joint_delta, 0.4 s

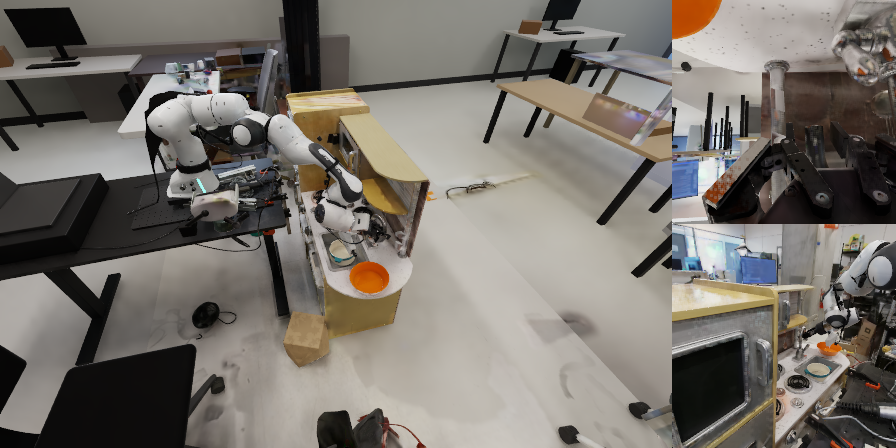R joints -25 80 -14 -57 112 143 -122, 753 -406 125, 82 8 -56, -9 100 0, 43. Camera 339 -1246 999, 17 72 -67, 97 -23 0

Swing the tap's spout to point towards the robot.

R499500499500500500500497
